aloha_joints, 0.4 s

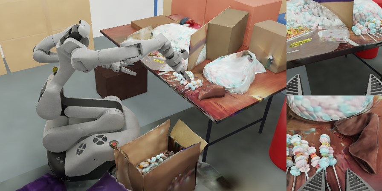R joints 69 -37 -119 -98 145 -33 -42, 659 -65 714, 55 15 -82, 30 -95 3, 35. L joints 127 -4 -9 -163 -5 17 -6, 341 267 625, 93 2 -35, 1 -100 -2, 119. Camera 165 -1605 1674, 11 82 -56, 99 -13 0
[2.222, -0.063, -0.158, -2.850, -0.083, 0.290, -0.105, 0.99, 1.211, -0.654, -2.079, -1.710, 2.531, -0.575, -0.740, 0.30]

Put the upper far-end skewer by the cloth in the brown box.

[2.222, -0.063, -0.158, -2.850, -0.083, 0.290, -0.105, 0.99, 1.171, -0.508, -2.056, -1.548, 2.533, -0.606, -0.711, 0.30]
